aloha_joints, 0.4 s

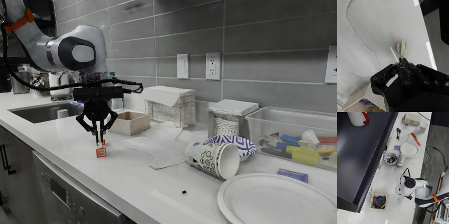R joints 21 -3 0 -146 1 144 -48, 417 162 45, -1 0 -100, -93 37 1, 10. Camera 140 -523 288, 63 75 -22, 76 -65 -3
[0.364, -0.057, 0.006, -2.555, 0.025, 2.508, -0.846, 0.11]

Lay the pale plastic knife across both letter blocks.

[0.352, -0.074, 0.017, -2.558, 0.019, 2.499, -0.834, 0.00]
